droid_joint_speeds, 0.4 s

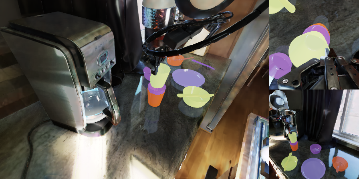R joints 11 -3 9 -124 -10 120 30, 503 144 191, 1 -15 -99, 11 98 -15, 3. Camera 286 526 446, 49 -61 -62, -76 -65 3

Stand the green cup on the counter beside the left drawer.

[0.01, -0.03, 0.00, -0.01, 0.01, -0.01, 0.02, 1.00]
